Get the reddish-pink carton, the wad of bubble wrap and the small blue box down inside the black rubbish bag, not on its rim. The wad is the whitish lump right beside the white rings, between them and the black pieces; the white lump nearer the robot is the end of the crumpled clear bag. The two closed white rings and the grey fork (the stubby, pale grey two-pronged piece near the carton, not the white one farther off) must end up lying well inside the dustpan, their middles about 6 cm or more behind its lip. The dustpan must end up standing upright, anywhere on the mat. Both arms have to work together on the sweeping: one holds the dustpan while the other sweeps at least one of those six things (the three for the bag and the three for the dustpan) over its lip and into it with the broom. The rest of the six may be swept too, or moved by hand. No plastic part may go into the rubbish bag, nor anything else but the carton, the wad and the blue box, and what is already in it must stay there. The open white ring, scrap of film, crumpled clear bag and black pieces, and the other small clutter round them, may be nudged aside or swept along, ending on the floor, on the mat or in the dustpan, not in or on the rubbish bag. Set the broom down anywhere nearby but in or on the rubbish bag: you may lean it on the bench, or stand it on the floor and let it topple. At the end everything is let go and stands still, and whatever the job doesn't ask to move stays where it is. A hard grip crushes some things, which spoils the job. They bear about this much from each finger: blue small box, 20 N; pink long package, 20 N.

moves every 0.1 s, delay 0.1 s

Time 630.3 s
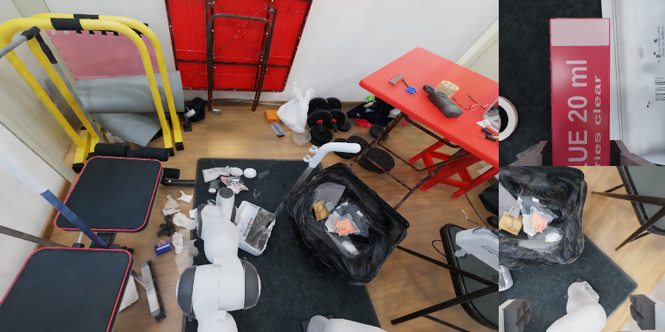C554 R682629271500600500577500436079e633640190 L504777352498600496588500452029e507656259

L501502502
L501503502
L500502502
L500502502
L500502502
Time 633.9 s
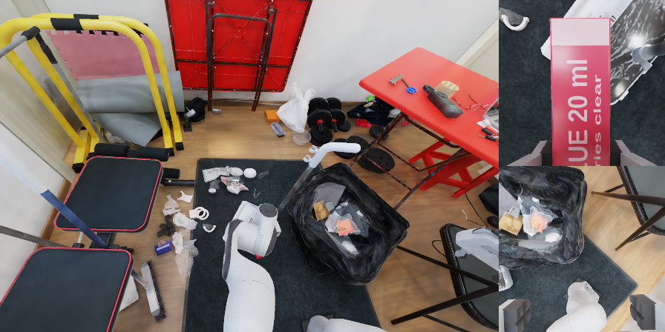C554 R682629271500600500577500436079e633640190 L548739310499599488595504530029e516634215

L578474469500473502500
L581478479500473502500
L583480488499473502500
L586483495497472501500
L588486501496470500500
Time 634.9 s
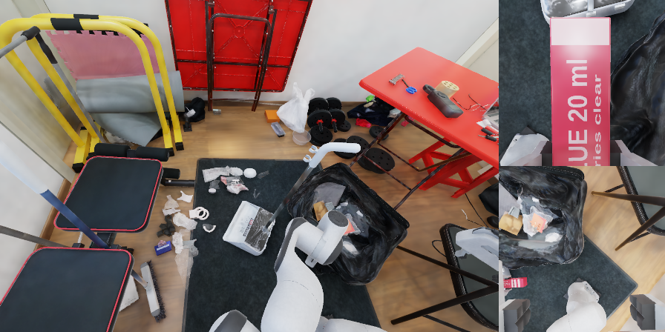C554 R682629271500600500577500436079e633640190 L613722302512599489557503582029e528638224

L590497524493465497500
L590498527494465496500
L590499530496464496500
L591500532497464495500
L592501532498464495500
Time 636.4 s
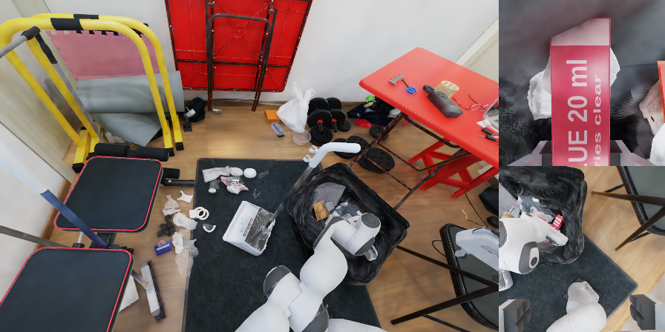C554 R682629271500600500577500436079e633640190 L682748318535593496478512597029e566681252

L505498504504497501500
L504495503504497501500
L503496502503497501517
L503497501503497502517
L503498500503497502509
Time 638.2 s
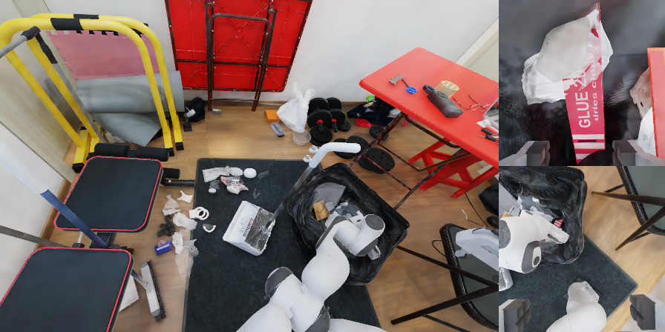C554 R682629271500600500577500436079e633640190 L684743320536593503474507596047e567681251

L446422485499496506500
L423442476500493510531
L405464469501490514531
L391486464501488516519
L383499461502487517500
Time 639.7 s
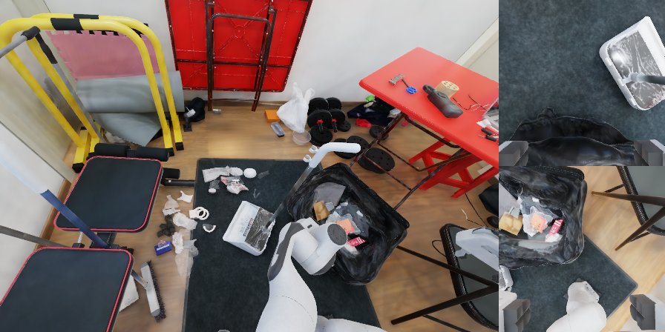C554 R682629271500600500577500436079e633640190 L595722307501599515446488583078e520634213

L393519483500507496500
L395521485499510494500
L399523488498512491500
L403526491498513490500
L407528493497512490500
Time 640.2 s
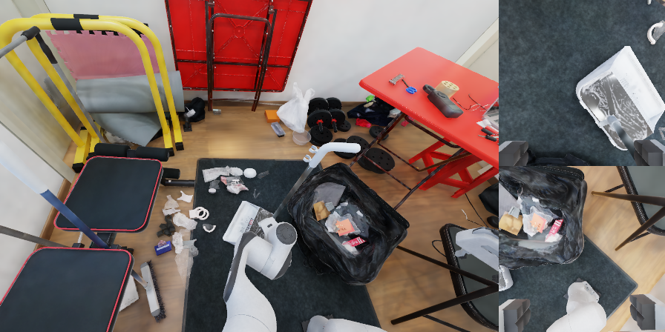C554 R682629271500600500577500436079e633640190 L557728307506599514451490587078e507633201

L410530494497512492500
L413532496497510494500
L416534498496509496500
L418536500496507499500
L418539503495506501500
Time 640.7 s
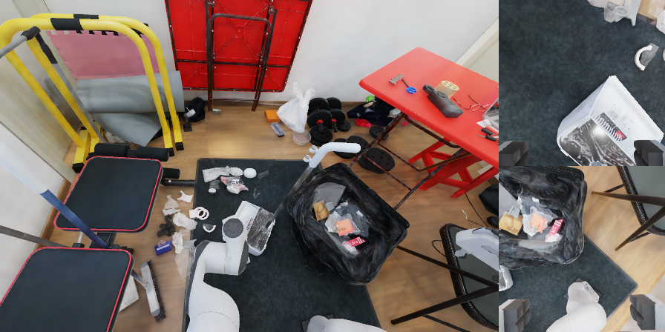C554 R682629271500600500577500436079e633640190 L521738310513599510460496591078e501633201

L418542505495505504500
L418543508494504506500
L417543511494503508500
L417544512493503509500
L416545513493502510500
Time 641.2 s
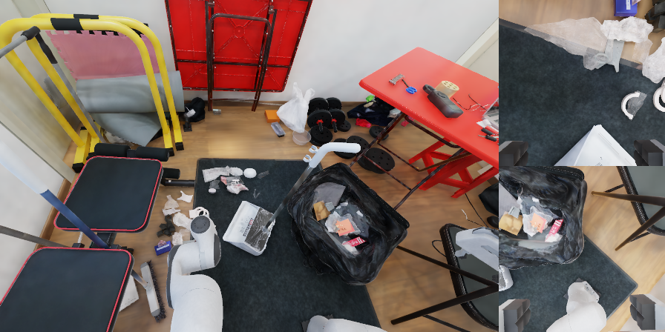C554 R682629271500600500577500436079e633640190 L489750312506600505462497592078e503634213

L416547514493501511500
L416548514493500512500
L416549514493499513500
L421547513492499512500
L425545512493499512500
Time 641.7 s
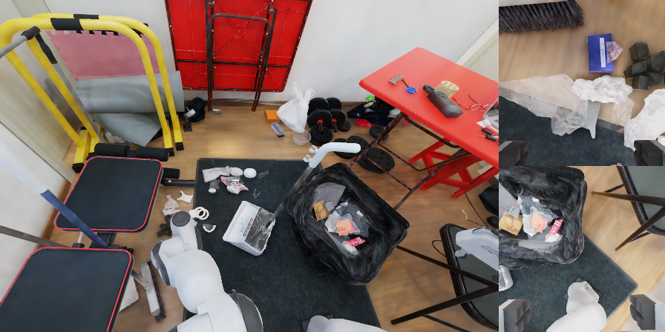C554 R682629271500600500577500436079e633640190 L457764317490599499460497592078e506640236

L440538509494499509500
L453531507495499507500
L472521503496500503500
L486512501
L494507499
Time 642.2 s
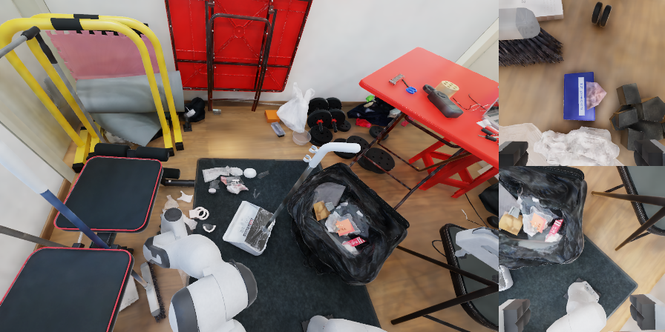C554 R682629271500600500577500436079e633640190 L438774320478597493458497591078e505650253

L498504496
L499503494
L499504493
L499504493
L500503494
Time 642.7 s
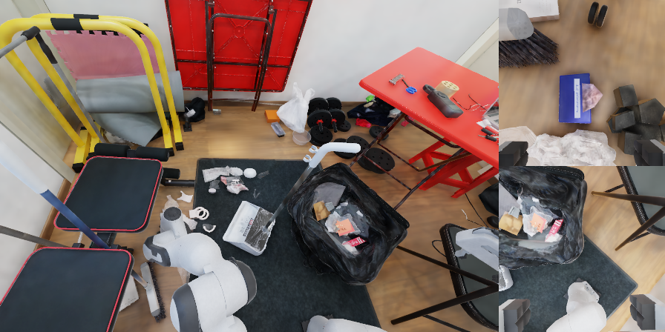C554 R682629271500600500577500436079e633640190 L437775321478597493459497591078e505651254

L501502495
L502501497
L503500498
L502499499
L502499499
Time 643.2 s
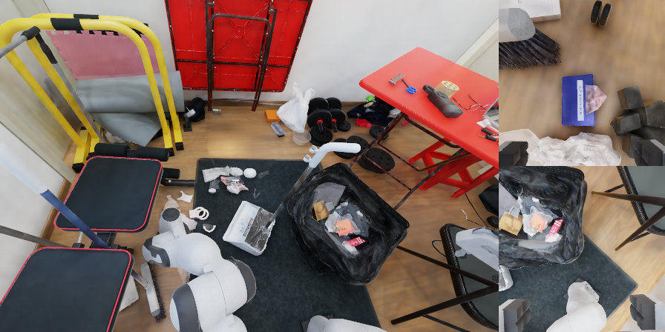C554 R682629271500600500577500436079e633640190 L437776320479597492459499591078e505652255

L502499499
L502499499
L502499500
L502499500
L502498500
L502498500
L502498500
L501498500
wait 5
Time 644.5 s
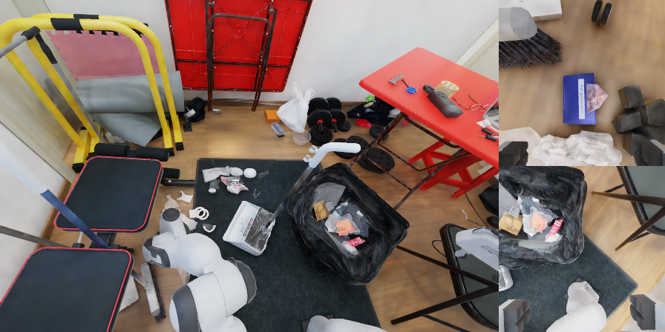C554 R682629271500600500577500436079e633640190 L437775320479597492459499591078e505651254

hold
L494509499500500501493
L489517497500499501493
L486527496
L483536496
L484541498
L486543500
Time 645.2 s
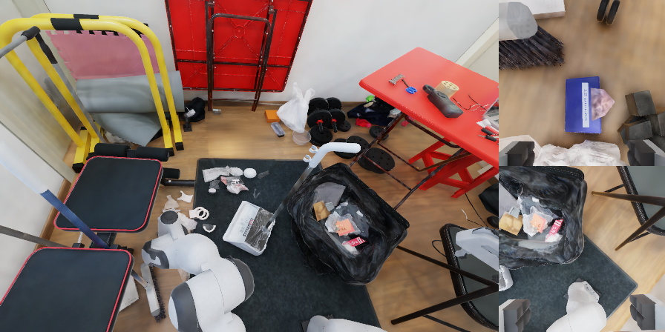C554 R682629271500600500577500436079e633640190 L435780317480598491458499591069e504653256

L487543502
L487542504
L486539506
L486538507
L488531506
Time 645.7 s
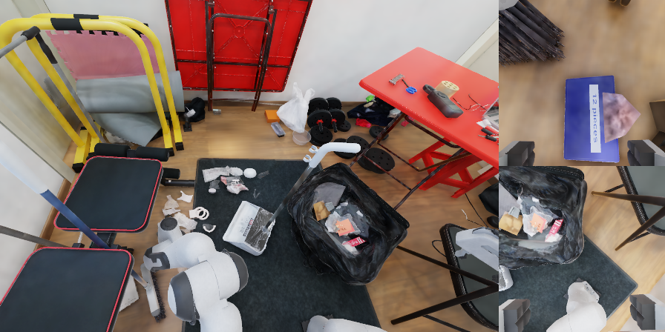C554 R682629271500600500577500436079e633640190 L433792315480597491457500590069e501660262

L492525505
L493517506
L494512507
L494509508
L494509508
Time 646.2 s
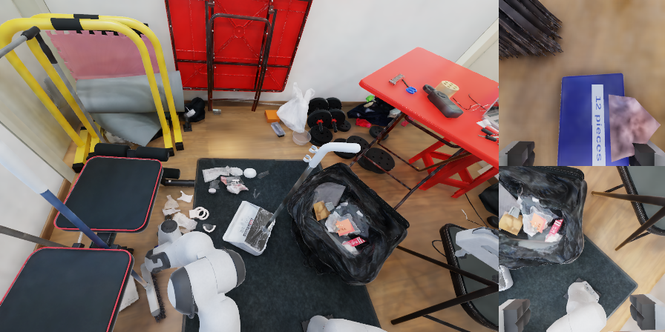C554 R682629271500600500577500436079e633640190 L432797314479597490457500590069e499663265

L494509507
L494509506
L495507504
L497504503
L499501502
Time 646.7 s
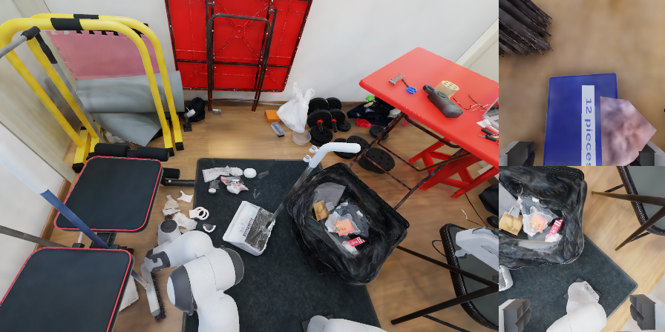C554 R682629271500600500577500436079e633640190 L431800315479597492458499591069e498665267

hold
L501498500
L501498499
L501498498
L501498498
L501498498
L501498498
L501498498
L501498498
L501498498
L501498498
L501498498
L501498498
L501498498
L501499499
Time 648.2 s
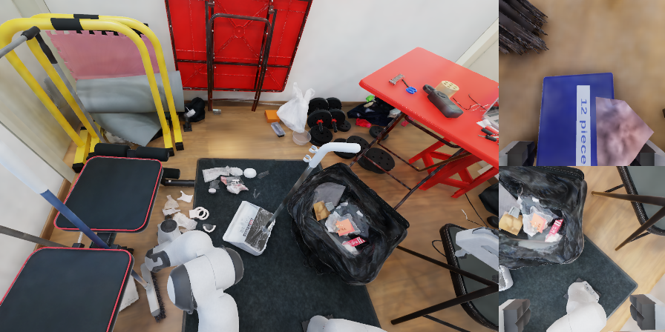C554 R682629271500600500577500436079e633640190 L430800316478597492458499591069e498666267

hold
hold
hold
hold
L500500500499500500481
L500500500499500500481
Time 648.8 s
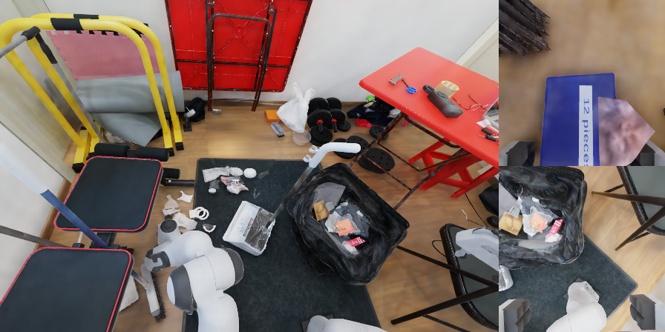C554 R682629271500600500577500436079e633640190 L431800316479597492458499591064e498666267

L500500500499500500490
hold
hold
hold
L501489501
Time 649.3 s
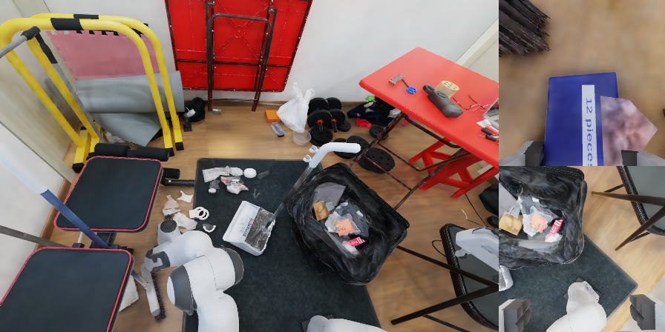C554 R682629271500600500577500436079e633640190 L431799316479597492458499591048e498665266

L502476502
L504457503
L506442503
L507442501
L508448498
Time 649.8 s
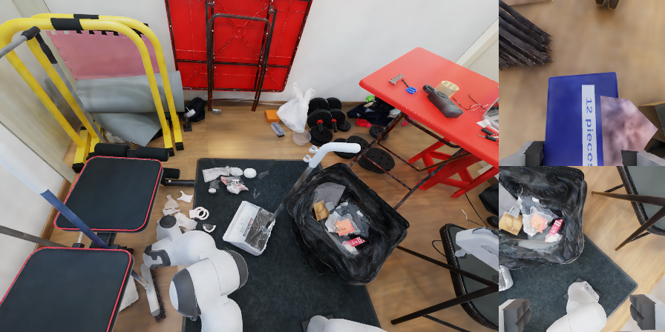C554 R682629271500600500577500436079e633640190 L431789317478597491459500591048e501661263

L507466496
L506483495
L504494495
L502499496
L501500497
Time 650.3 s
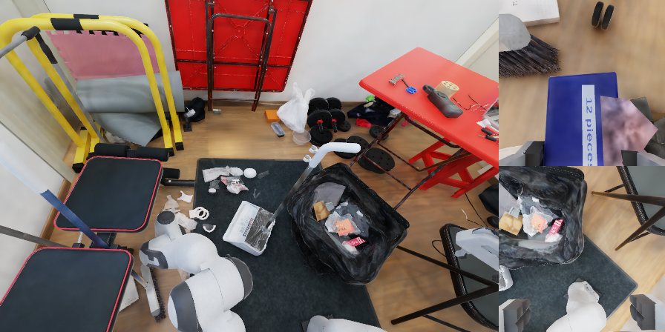C554 R682629271500600500577500436079e633640190 L432779317480598492460500592048e503653256

hold
hold
hold
hold
hold
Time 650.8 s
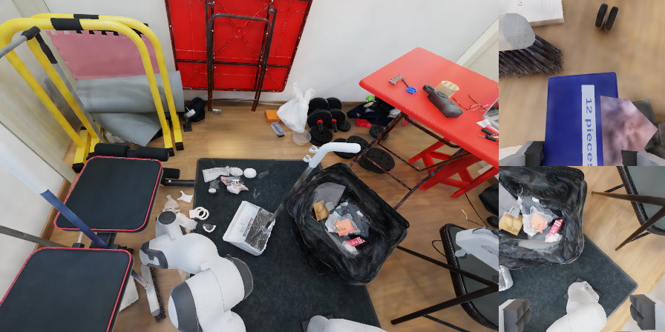C554 R682629271500600500577500436079e633640190 L433779317479597491458500591048e503653256

hold
hold
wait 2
L510496500501505499500
L520492499501509498500
L539484497501517496500
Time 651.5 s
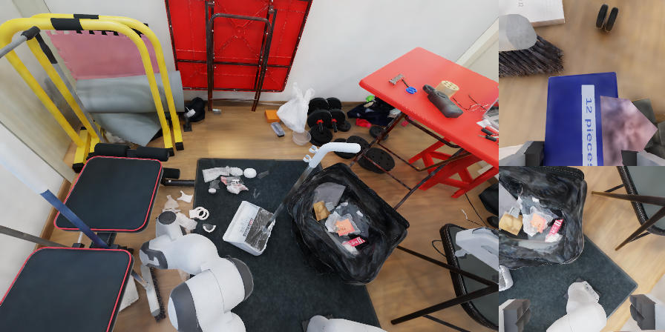C554 R682629271500600500577500436079e633640190 L434778316479597491459500591048e504652255

L553478495501524495500
L567471493501530493500
L575466491500534492500
L579464489500536491500
L580463487499536491500
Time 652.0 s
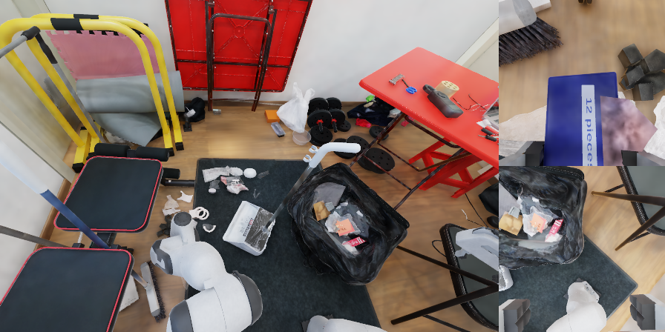C554 R682629271500600500577500436079e633640190 L454771316481598496488502599048e507644243

L580463486498536491500
L579462486497536491500
L579463486497536493500
L578463487497536494500
L578464488496536495500
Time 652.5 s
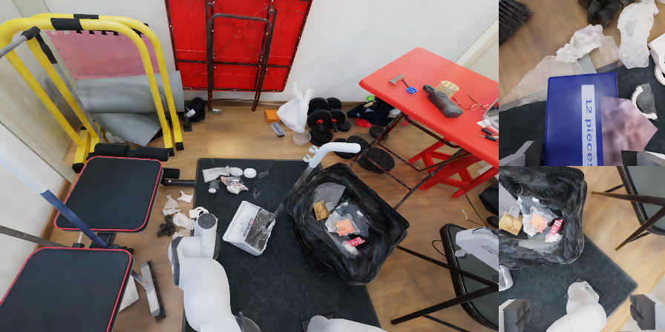C554 R682629271500600500577500436079e633640190 L485759314489599499531504595048e507635223

L577465488496536496500
L577466489497536497500
L576467490497536498500
L576469491497535498500
L577469492497535499500
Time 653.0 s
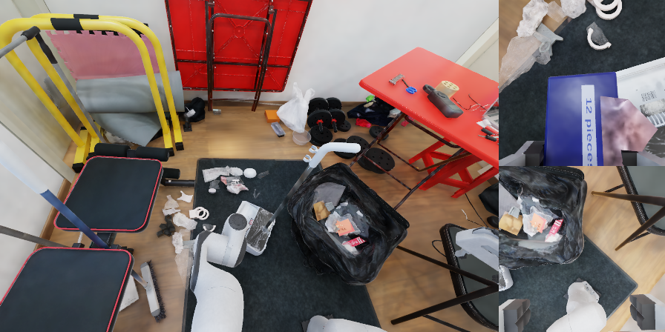C554 R682629271500600500577500436079e633640190 L516747310492600500569505573048e506633211

L578470494498535499500
L580469496499534499500
L582471498500533499500
L583472499500533499500
L584474500501533499500
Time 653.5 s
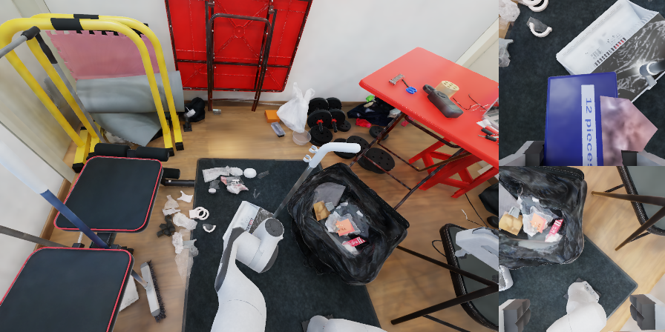C554 R682629271500600500577500436079e633640190 L547737306492600505592505538048e508633206

L586476502501532499500
L587479505501532499500
L589482509501532500500
L591486513501532500500
L593489516501532499500
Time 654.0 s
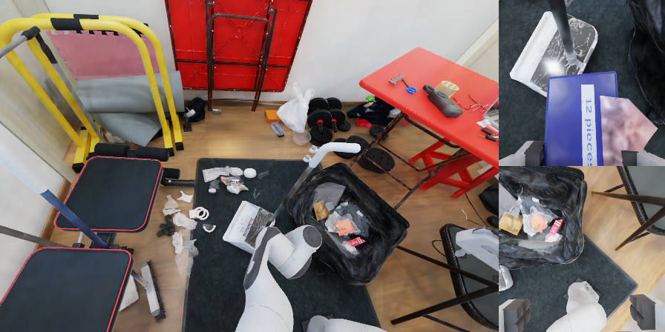C554 R682629271500600500577500436079e633640190 L578727304497599514600504499048e513633208

L595491519501531498500
L597493522501531498500
L598496526502531497500
L600498529502531496500
L601501532501531496500
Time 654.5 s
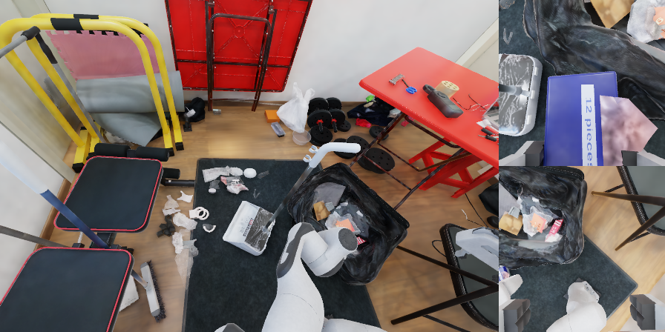C554 R682629271500600500577500436079e633640190 L610721307504598520593504463048e526636218

L601502533501531495500
L602504535501530495500
L603506535501530494500
L597518534500528494500
L590530533499525495500
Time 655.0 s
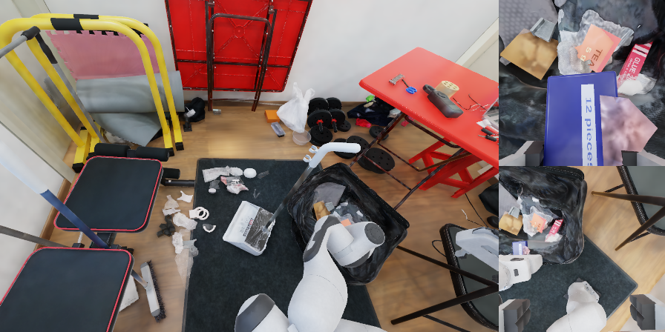C554 R682629271500600500577500436079e633640190 L642720315516596522573504432048e543645231

L572546529498519496500
L558556526497515496500
L542563522497510496500
L531564519498507496500
L522555516498504497500
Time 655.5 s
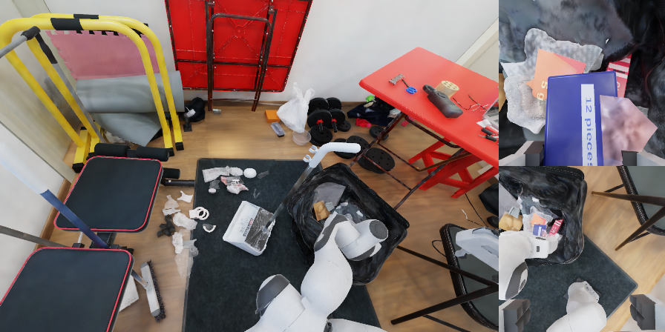C554 R682629271500600500577500436079e633640190 L662736322521596519559502420048e557661243

L517545513498503497500
L514527511499503497500
L511513509499503497500
L510505508499503498500
L508502507499503498500
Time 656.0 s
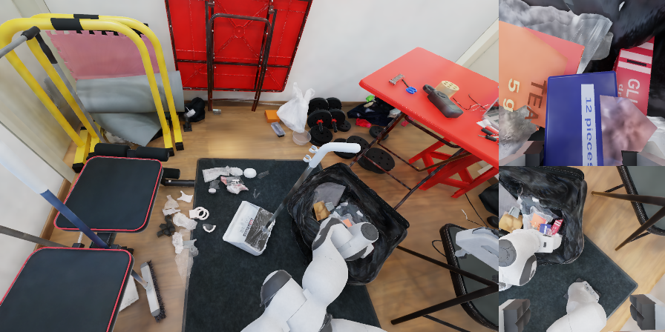C554 R682629271500600500577500436079e633640190 L665749323522596518559501419048e561668247

L508503507499503498516
L507505506499503498516
L506505506499502499509
L504505504
L503503502
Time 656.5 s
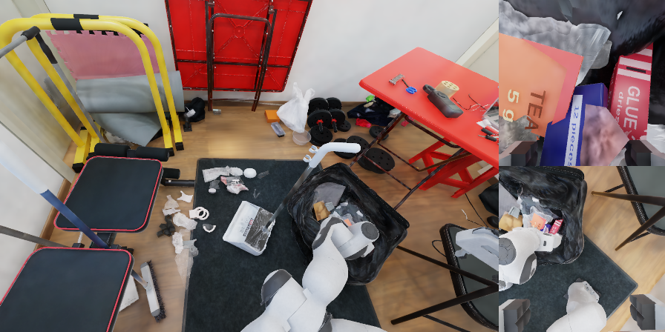C554 R682629271500600500577500436079e633640190 L667749325524595518557501418065e562670248

hold
hold
L498498499
L498498499
L498499498
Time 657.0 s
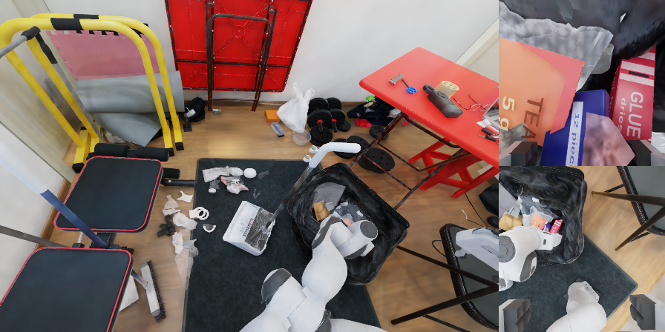C554 R682629271500600500577500436079e633640190 L668750326525595517557500418065e563671248

L498499498
L498499498
L498499499
L498499499
L498499499
L498499499
L498499499
L498499499
L498499499
L498499499
L498500499
L498500499
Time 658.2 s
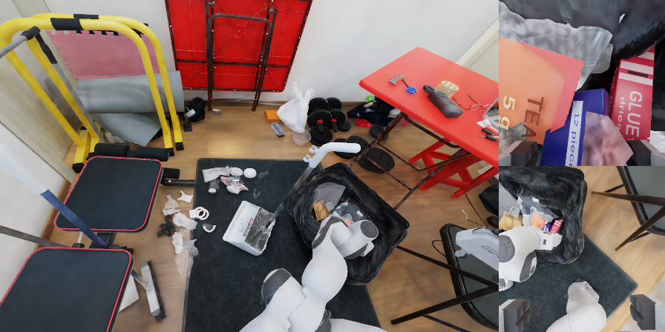C554 R682629271500600500577500436079e633640190 L668750325524596517557500418065e563671248

L498501499
hold
hold
hold
hold
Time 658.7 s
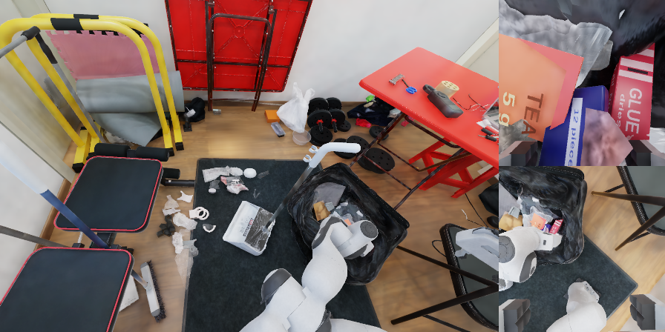C554 R682629271500600500577500436079e633640190 L667750325524596516557500418065e562671248

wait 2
L500488500
L498476499
L494455497
L489438495499499500500
L472430489498495501500
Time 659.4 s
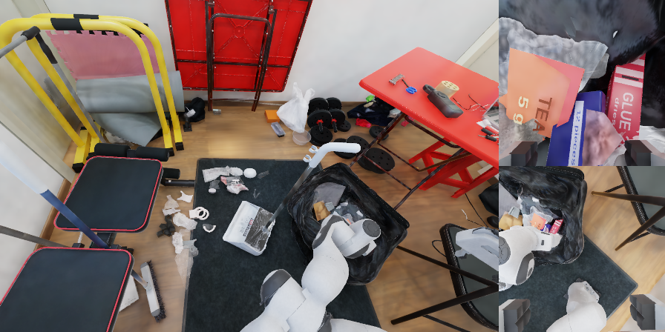C554 R682629271500600500577500436079e633640190 L667743325525595518557500418065e560667247

L456428485497492502500
L434447480496487504513
L418467476495482505513
L407487474494479505509
L401499473493477505500
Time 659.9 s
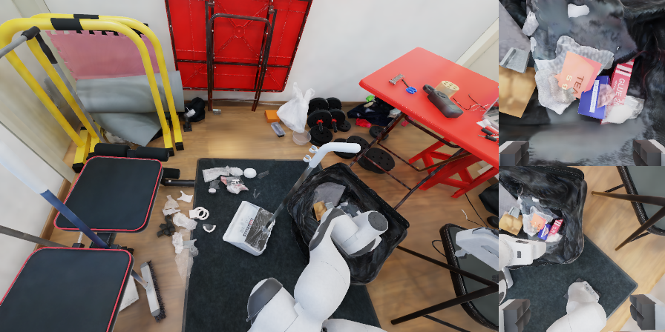C554 R682629271500600500577500436079e633640190 L650720322520596517566500425077e548651238

L399505474494476505500
L400505475494475504500
L402505477495475503500
L405504478496474502500
L407505481496474502500
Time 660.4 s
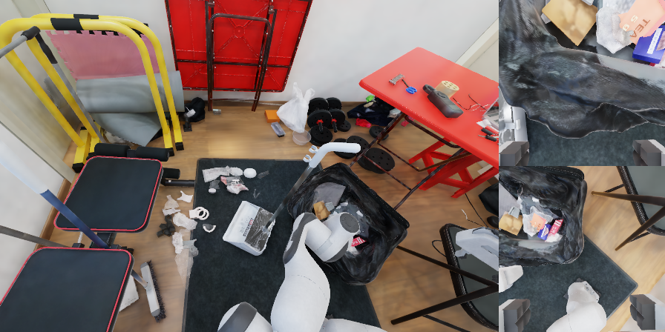C554 R682629271500600500577500436079e633640190 L613722316508599513584500446077e531638225

L408505484496473502500
L410507487497472501500
L411508490497472501500
L413510493497471501500
L414511497497471501500
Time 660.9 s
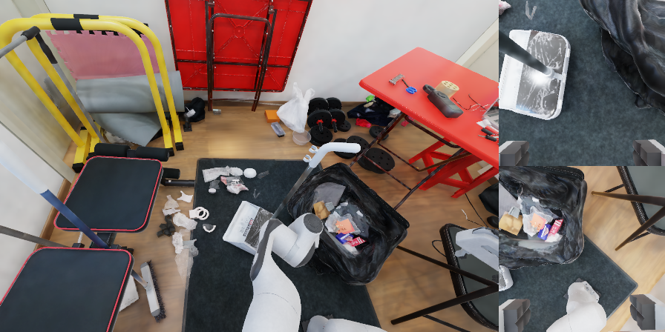C554 R682629271500600500577500436079e633640190 L577726311501600508597501477077e517633212

L416513502498470501500
L417514506499470501500
L418517513500470502500
L420520519501471502500
L421523525502471502500
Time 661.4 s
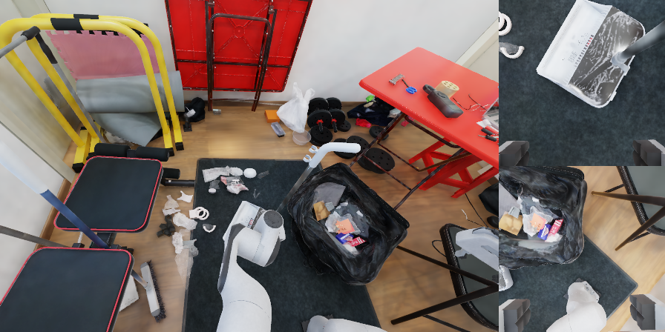C554 R682629271500600500577500436079e633640190 L543733311499600503599501514077e510633207

L423526530503472502500
L424530535503472503500
L424533540502472503500
L425536544502472504500
L425536548502472504500
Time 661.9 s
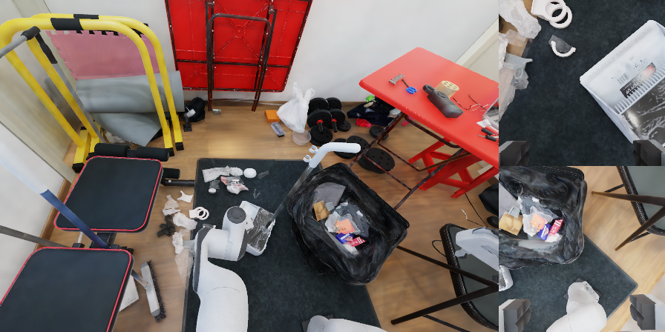C554 R682629271500600500577500436079e633640190 L512742317498600503588500547077e508633212

L425537554502473504500
L425538557502473504500
L426540560503473503500
L426542561503473504500
L426544562503473504500
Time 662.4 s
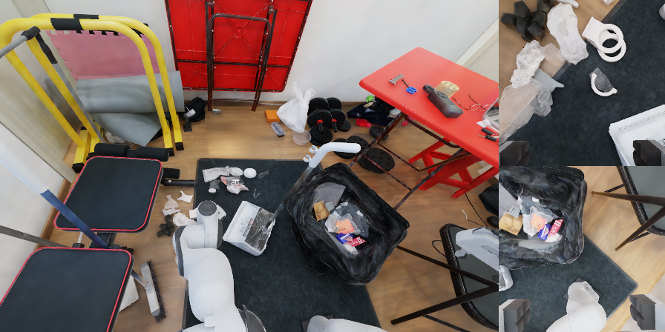C554 R682629271500600500577500436079e633640190 L484754329495600504567500574077e507638231

L425545564502474505500
L431543562502476505500
L436541560502478505500
L449534552502482504500
L460528546502486504500
